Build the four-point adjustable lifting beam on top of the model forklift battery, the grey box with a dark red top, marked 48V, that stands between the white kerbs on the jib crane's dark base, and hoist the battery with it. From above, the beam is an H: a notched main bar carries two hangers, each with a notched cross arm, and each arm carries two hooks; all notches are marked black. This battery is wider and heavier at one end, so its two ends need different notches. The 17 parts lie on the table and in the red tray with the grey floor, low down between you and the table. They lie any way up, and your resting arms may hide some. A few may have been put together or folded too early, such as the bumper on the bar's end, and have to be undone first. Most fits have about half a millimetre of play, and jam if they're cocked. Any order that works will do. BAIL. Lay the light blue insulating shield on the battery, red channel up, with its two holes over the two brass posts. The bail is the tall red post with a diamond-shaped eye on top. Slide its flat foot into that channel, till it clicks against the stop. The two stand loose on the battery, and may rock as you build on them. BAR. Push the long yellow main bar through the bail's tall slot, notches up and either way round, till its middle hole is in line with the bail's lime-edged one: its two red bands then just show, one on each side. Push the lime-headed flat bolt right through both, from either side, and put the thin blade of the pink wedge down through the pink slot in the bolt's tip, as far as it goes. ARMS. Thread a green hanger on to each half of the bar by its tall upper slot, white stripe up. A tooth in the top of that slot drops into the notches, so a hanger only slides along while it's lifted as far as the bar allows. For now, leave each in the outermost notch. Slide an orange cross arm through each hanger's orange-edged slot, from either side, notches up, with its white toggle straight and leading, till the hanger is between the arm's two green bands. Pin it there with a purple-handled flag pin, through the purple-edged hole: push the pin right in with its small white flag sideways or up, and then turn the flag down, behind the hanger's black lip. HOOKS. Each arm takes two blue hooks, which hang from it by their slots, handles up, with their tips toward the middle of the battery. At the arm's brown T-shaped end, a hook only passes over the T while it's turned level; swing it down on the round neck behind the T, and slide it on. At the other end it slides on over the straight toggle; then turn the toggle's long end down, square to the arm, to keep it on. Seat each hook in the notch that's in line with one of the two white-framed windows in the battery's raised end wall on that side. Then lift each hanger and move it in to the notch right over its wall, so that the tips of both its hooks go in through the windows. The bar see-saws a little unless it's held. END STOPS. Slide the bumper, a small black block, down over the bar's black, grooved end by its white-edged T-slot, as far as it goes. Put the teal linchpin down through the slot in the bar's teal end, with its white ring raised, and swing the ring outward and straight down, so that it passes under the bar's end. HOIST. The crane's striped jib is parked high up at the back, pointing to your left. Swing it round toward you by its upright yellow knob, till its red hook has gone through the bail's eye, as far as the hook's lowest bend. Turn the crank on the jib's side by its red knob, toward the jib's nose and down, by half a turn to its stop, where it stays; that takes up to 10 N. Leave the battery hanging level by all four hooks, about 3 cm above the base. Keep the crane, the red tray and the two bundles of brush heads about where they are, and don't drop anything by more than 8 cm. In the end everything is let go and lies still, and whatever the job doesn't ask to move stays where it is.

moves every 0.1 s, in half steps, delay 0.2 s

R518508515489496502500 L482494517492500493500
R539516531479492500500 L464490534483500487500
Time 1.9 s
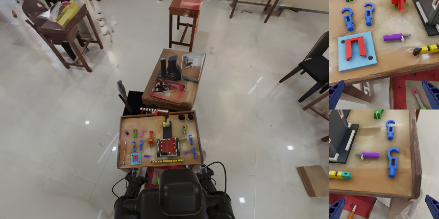C560 R560812301485558580598502517104e583749185 L449816294507561579599503489104e439750178

R540496549480488498500 L453466550486502487500
R526484550479486500500 L451458547486502487500
R518478547483486503500 L453456543487502489500
R519462554484480505500 L444442544488506486500
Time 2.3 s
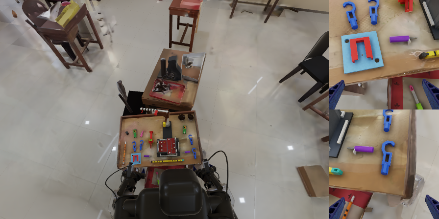C560 R565814306479569569597507523104e597752197 L442814299514569571599491489104e425753187

R520446555482474508500 L435426544487510485500
R531426558490470510500 L424414541492512486500
R537420548495470515500 L429410534496512486500
R547422542498474520500 L423410519500514484500
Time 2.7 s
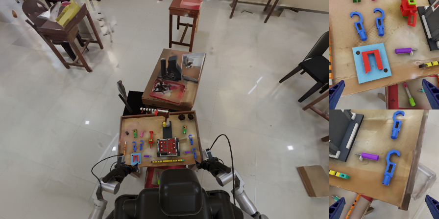C560 R567806315463575554591518538104e617747219 L432801307528574562596477484104e403745200

R554422538501476522500 L422412508505518481500
R558426536500480523500 L409424502509514479500
R553426536499480526500 L403432500510514478500
R536456526500490516500 L437462502506506487500
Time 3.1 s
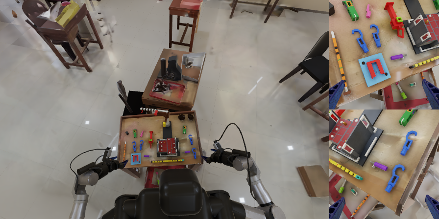C560 R574790322441569542577532556104e626736230 L419783309546568557589464471104e394734206

R517486513 L473488506
hold
hold
hold
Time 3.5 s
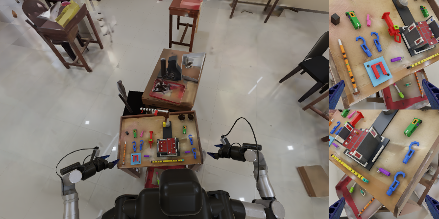C560 R580782326432563538570539560104e627735236 L409776310553562557584459466104e392734210

L512524505494496506467
L525546507486490512467
L538556506482490517479
L541560507483490519495
L538550506486494515500
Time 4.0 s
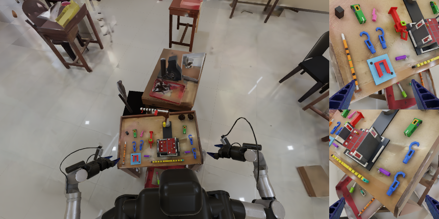C560 R580782326432563538570539560104e627735236 L411783311546569556589462474074e392733210

L539550503485494513500
L538556510484490516500
L539550508486494515500
L539548508486494515500
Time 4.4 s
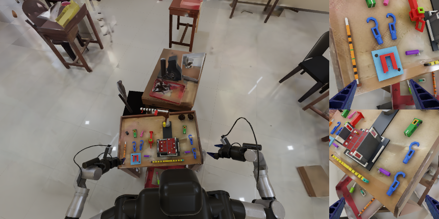C560 R580782326432563538570539560104e627735236 L417794312532580550595471486071e389729215

L540554509484490516500
L539548508486494515500
L537548509486494515500
L537550509486492515500
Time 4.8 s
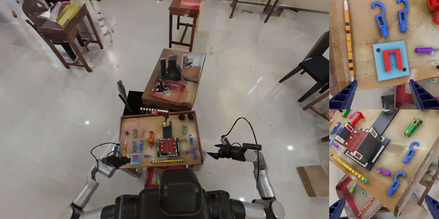C560 R580782326432563538570539560104e627735236 L424805314519589542598481496071e387731227

L533540509488494511500
L526532508491494508500
L518528508493494508500
L516526504492494507500
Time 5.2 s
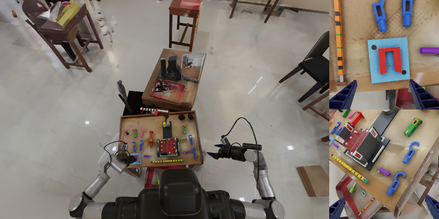C560 R580782326432563538570539560104e627735236 L430815315508594534600491503071e391740239

L514520504494496506500
L507512505
L506510503497498502500
L505510501496496505500
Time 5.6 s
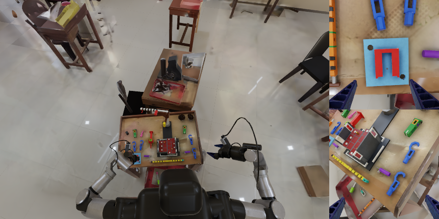C560 R580782326432563538570539560104e627735236 L433819316502595530600496507071e395746245

L506510503
L508510502497498502500
L505510501
L506508503498498504500
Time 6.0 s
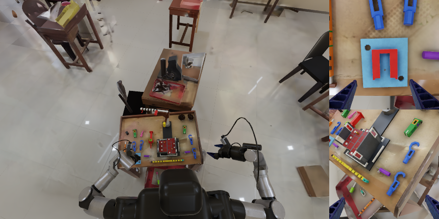C560 R580782326432563538570539560104e627735236 L434821316499596528600498509071e397748247

L504508502
L504502502
hold
hold
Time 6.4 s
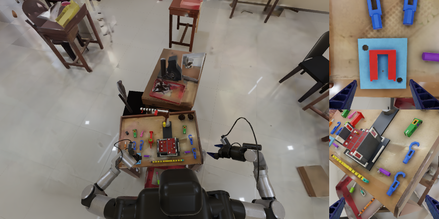C560 R580782326432563538570539560104e627735236 L435823317497597526600500510071e399750249

hold
L499520505
L498534508502500499500
L499532503
L498526501
L499524503
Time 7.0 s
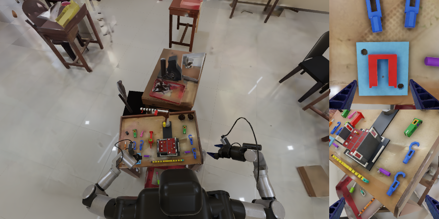C560 R580782326432563538570539560104e627735236 L435827318497596527600500510071e400751249

L499522503
L499518503
L499514503
L499512503
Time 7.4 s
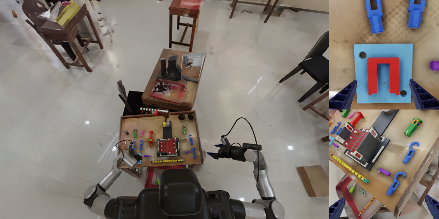C560 R580782326432563538570539560104e627735236 L434831319497596527600500510071e401753249

L500512504
L500512504
L500512504
L502506503
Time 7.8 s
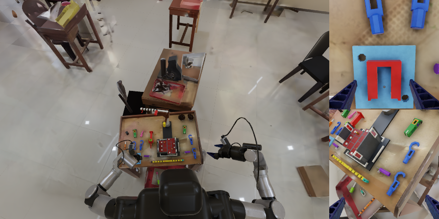C560 R580782326432563538570539560104e627735236 L434834319497596526600500510071e402754249

L501502502502502499460
L501500502502502499460
L500500500500500500460
L502500499500500500460
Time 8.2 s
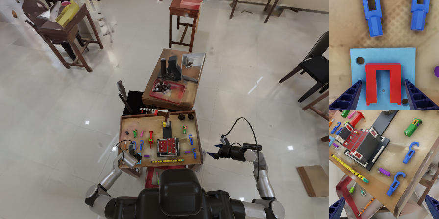C560 R580782326432563538570539560104e627735236 L434835320498596527600500509051e402755249

L502500499500500500460
L502500499502500499460
hold
hold
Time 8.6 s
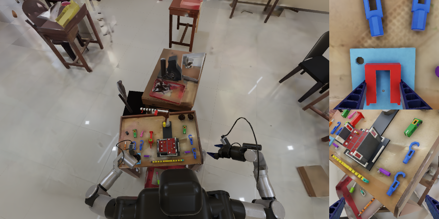C560 R580782326432563538570539560104e627735236 L434835320498596527600500509044e402755249

hold
hold
L500486500
L500472500
L499452503
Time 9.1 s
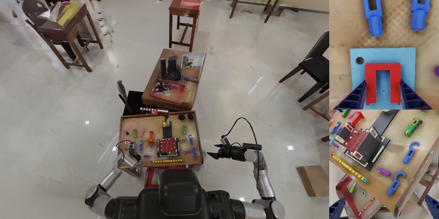C560 R580782326432563538570539560104e627735236 L434834319498596527600499509044e402754248

L500440504
L500458507
L499484505
hold
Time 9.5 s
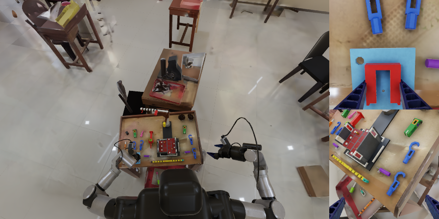C560 R580782326432563538570539560104e627735236 L434826319498596527600499510044e400752249

hold
L509474508
L522450515
L553434532502502499490
L576436535
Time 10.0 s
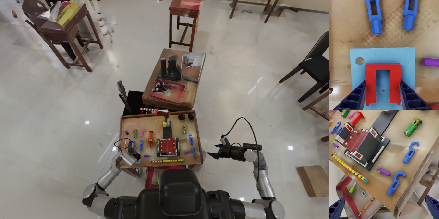C560 R580782326432563538570539560104e627735236 L435822320498596527600500510044e401751251

L581452536500504500490
L572470528e533492566
L567480524e530484561
L542486517
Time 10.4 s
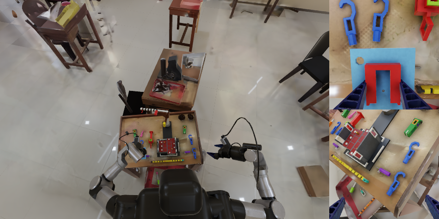C560 R580782326432563538570539560104e627735236 L450811326498596526600499509044e407752263

L547488514
L556488514500502500490
L573482518e538478554
L545488513e520468546
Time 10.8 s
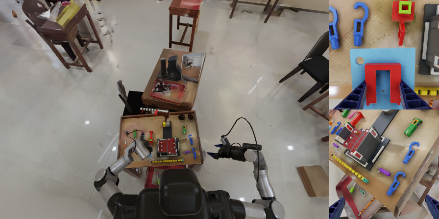C560 R580782326432563538570539560104e627735236 L461808329498596526600499508044e413750273

L546488515
L556488514499502503490
L572484516
L546488512e531470538
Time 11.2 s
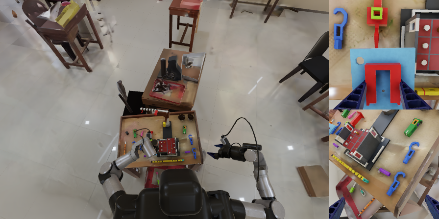C560 R580782326432563538570539560104e627735236 L472806331499596526600499507044e419747281

L546496512e528466537
L554500522
L572500521500502500490
L540500514
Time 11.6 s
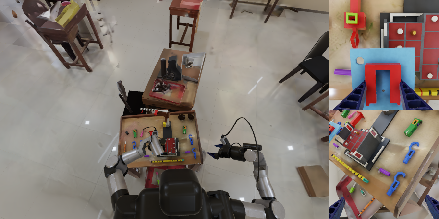C560 R580782326432563538570539560104e627735236 L484804334499597526600500506044e428743288

L536512518e533480520
L543524526e543480522
L542520524
L525524520498502501490
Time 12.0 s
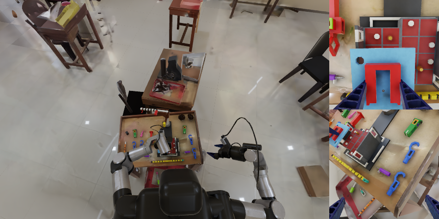C560 R580782326432563538570539560104e627735236 L494806337499597526600499506044e437742293

L518526520
L513524518
L511518515
L506510510
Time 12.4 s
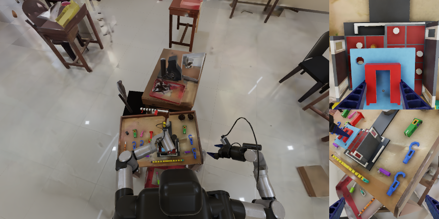C560 R580782326432563538570539560104e627735236 L500811341499597525600499505044e445741294

L507508508
L508510509
L507510508
L505508509
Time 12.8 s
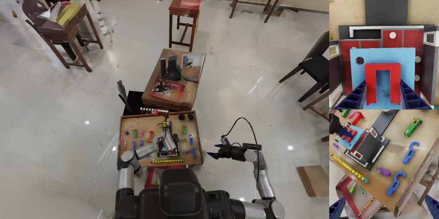C560 R580782326432563538570539560104e627735236 L502813343499597525600500505044e447742294

L505508509e507492505
L505508509e507490505
L502506508
L502504503
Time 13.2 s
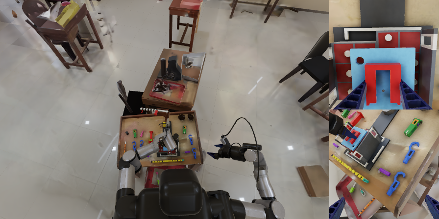C560 R580782326432563538570539560104e627735236 L503815344499597525600499505044e449741295

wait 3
L498502501
L498508501503500501490
L497512499
L499510494
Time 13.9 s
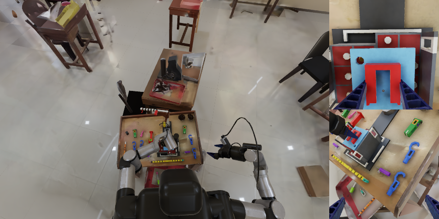C560 R580782326432563538570539560104e627735236 L503816345499597526600500505044e450741295

L500504496
hold
hold
hold
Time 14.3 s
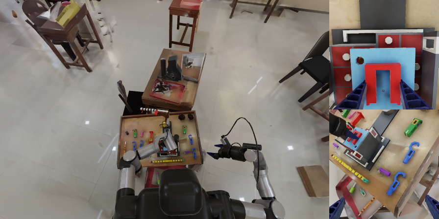C560 R580782326432563538570539560104e627735236 L503817344499596526600500505044e450742295

L500506500
L500510500
L499512498
L499512498
L499512498
L499512498
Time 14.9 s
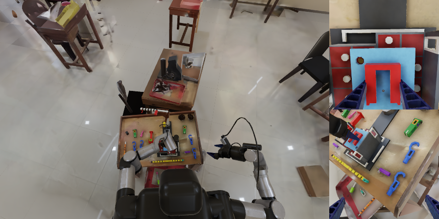C560 R580782326432563538570539560104e627735236 L503819344499596526600500505044e450742294

L499512498
L500512500
L500512500
L500508500
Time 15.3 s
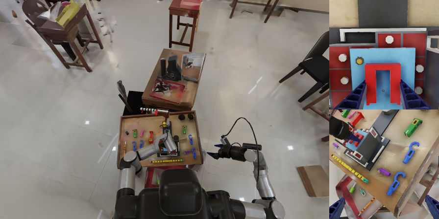C560 R580782326432563538570539560104e627735236 L503821344499596526600500505044e450743294

hold
L500500500
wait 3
L500500500500500500514
L500500500500500500510
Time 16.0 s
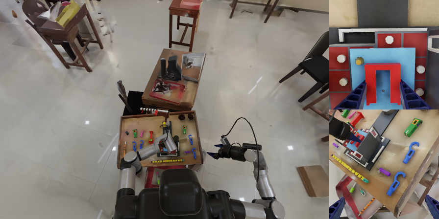C560 R580782326432563538570539560104e627735236 L503822344499596526600500505044e450743294

L500500500500500500508
hold
hold
hold
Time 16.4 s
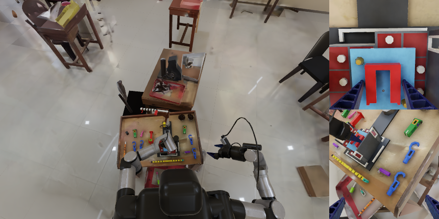C560 R580782326432563538570539560104e627735236 L503822344499596526600500505053e450743294

L500488496
L500474493
L503454489
L505442488
L514440496501490495489
L524442505501478490489
